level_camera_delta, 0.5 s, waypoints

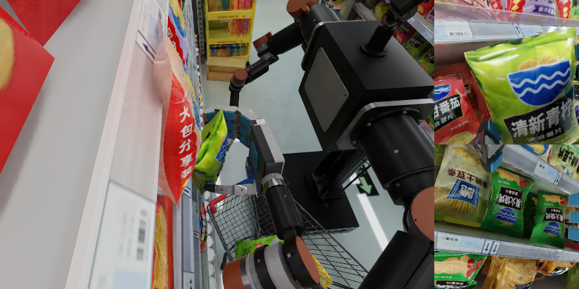R -37 963 727, -100 9 1, 4 33 94, 139, tips -101 -35 149, -162 -197 129, -134 -218 126, -104 -235 124. L -15 479 280, -100 6 -3, -4 -30 95, 114, tips -103 32 148, -139 178 140, -106 188 141, -73 196 139. Camera 583, 0 83 57, 100 0 0

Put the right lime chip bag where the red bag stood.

R500500500500500500501t500499500i501501501m501501501r501502501 L473500497499487500481t500500500i500501500m499501500r500500500
